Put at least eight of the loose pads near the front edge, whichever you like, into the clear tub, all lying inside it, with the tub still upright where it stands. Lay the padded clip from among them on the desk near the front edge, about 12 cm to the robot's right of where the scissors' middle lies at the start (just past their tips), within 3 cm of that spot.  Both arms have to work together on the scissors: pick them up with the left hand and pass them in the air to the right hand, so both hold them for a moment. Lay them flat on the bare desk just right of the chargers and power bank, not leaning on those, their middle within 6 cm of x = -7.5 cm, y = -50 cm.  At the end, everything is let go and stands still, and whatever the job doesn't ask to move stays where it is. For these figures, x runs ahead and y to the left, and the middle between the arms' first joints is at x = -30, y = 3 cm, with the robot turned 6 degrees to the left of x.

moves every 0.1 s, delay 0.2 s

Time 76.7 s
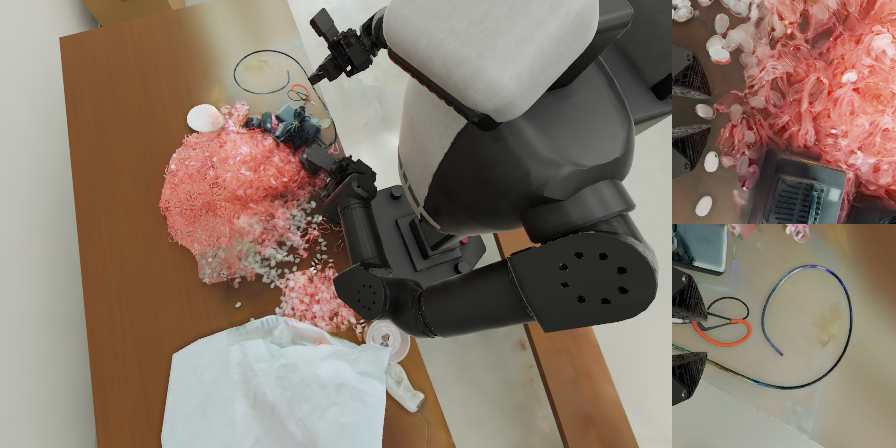C574 R481708436449576539561500579025e588613420 L491733344463591520546499589018e530643255

L500501498500500500490
L500501499500500500490
L500501499499500500489
L500494498
L501487498
L500483500
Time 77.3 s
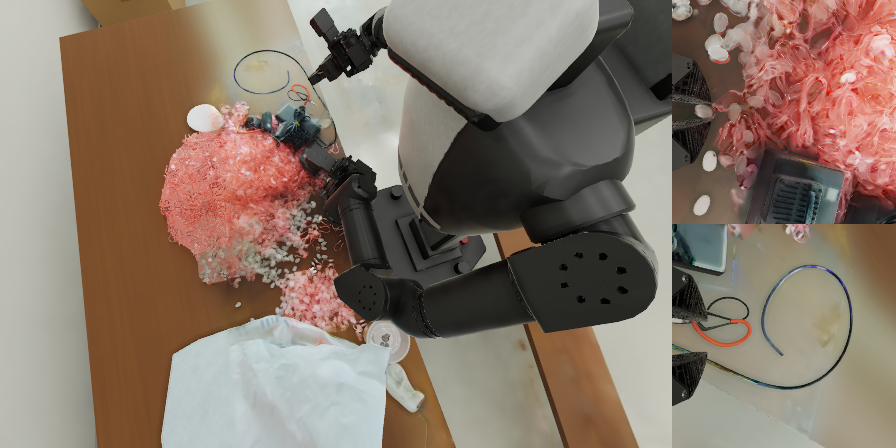C574 R481708436449576539561500579025e588613420 L491733343463591520546500589012e530643254

L499482502
L499488502e504502497
L499494503e505504499
L501498503
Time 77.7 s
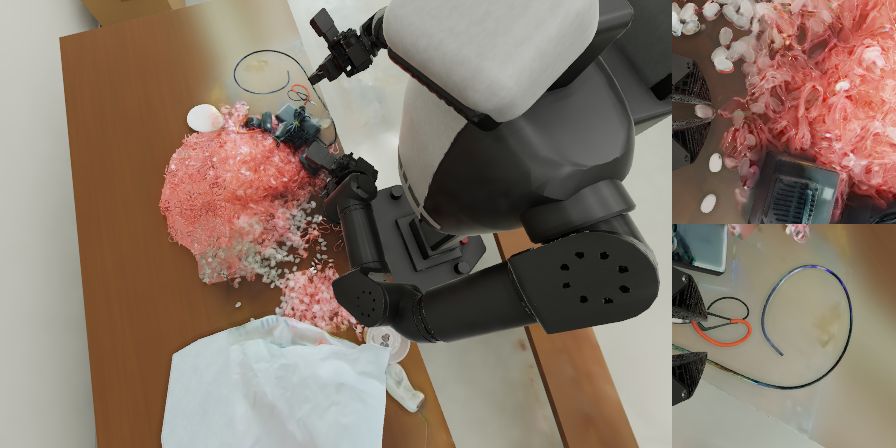C574 R481708436449576539561500579025e588613420 L491728342463591519546501589012e530643252

L500498503
L500497503
L500497503
L500498502
hold
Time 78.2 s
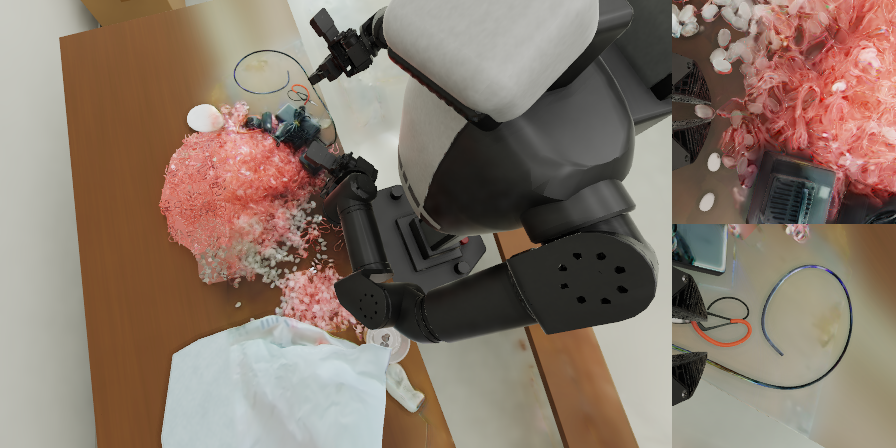C574 R481708436449576539561500579025e588613420 L491728342463591519546500589012e531643252

hold
L502498496500502499490
L504497491499504498490
L510493472496509496490
L517489458494514494490
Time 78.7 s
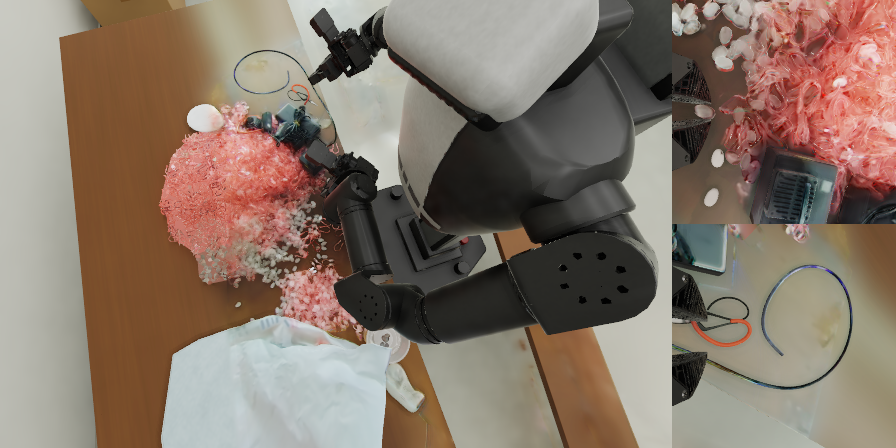C574 R481708436449576539561500579025e588613420 L492727342464591520548500588012e530642250

L519486445492518493490
L521484440491521492490
L521484438490521493490e492474465
L522485437490521493490e495475469
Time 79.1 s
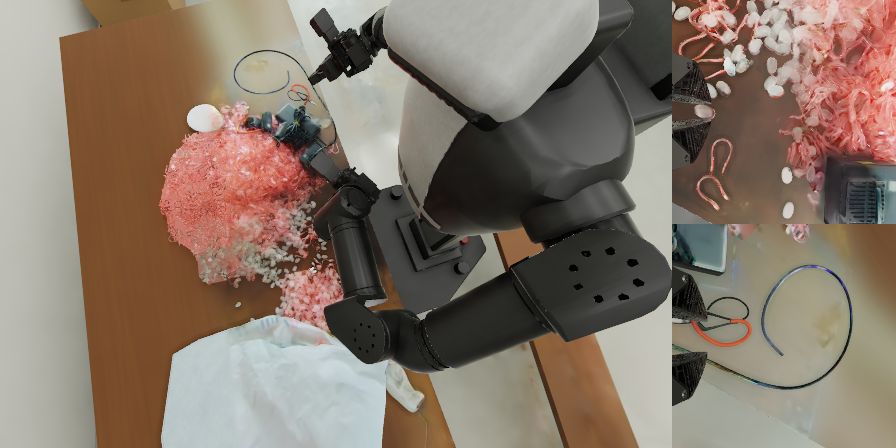C574 R481708436449576539561500579025e588613420 L501723324479596518567501575012e526635238

L524487439491521492490
L522487437490521492490
L522490437488521495490
L521491438487521499490
